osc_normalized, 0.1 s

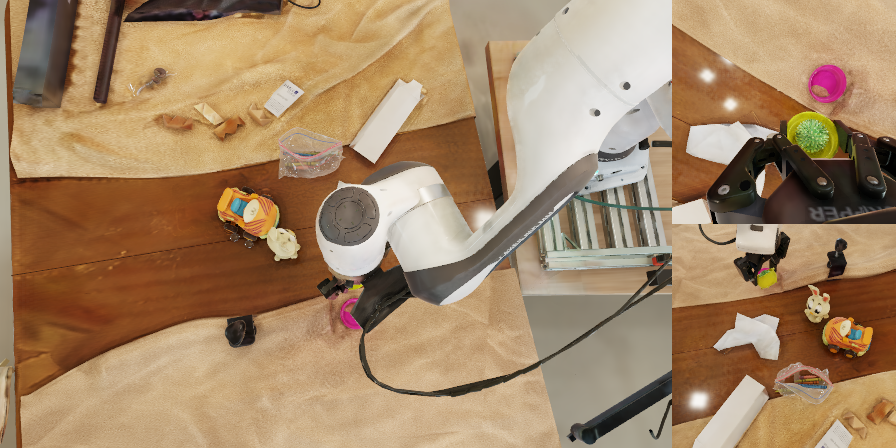R 486 257 108, -6 10 -99, 80 59 1, 59. Camera 525 344 974, -1 -21 -98, -100 5 0

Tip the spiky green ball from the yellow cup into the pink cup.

[0.018, 0.016, -0.009, -0.017, -0.017, 0.009, 0.58]
